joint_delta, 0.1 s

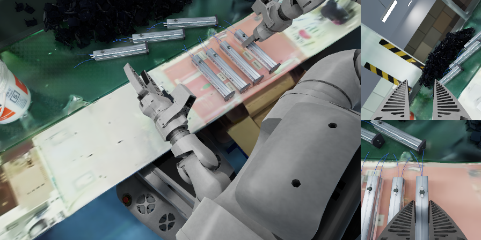R joints -153 -59 71 -113 93 -59 -12, 124 -585 55, 34 -8 -94, -22 -97 0, 33. L joints 84 18 71 -137 76 57 -3, 270 -106 248, 95 -31 -10, -25 -50 -83, 63. Base. Camera -76 102 834, 23 -28 -93, -77 -64 0

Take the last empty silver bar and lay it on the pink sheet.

R503492469509487525501467 L500500500500500500500501 B500500500
